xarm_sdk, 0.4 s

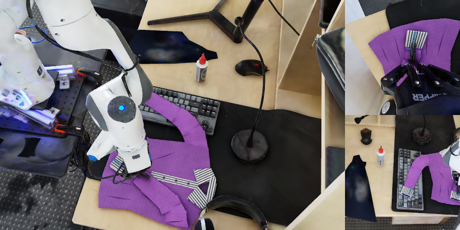R 432 -255 37, 4 -3 -100, 29 96 -2, 18. Camera 608 -701 1120, -8 52 -85, 99 16 1
arm.set_servo_cartesian([431.5, -255.1, 36.7, -179.1, 2.5, 163.2])
arm.set_gripper_position(172)

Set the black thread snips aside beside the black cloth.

arm.set_servo_cartesian([431.8, -252.5, 38.3, -179.8, 1.6, 161.7])
arm.set_gripper_position(173)
